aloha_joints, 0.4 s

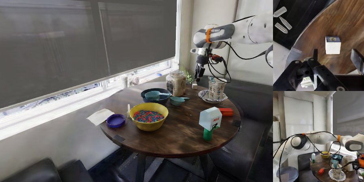R joints -5 41 -36 -66 32 104 -74, 685 -322 69, 14 9 -99, -57 82 0, 62. Camera 294 622 405, 68 -63 -38, -70 -71 -8
[-0.092, 0.709, -0.620, -1.159, 0.553, 1.815, -1.290, 0.71]

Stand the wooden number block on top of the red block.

[-0.091, 0.708, -0.615, -1.164, 0.552, 1.819, -1.293, 0.71]
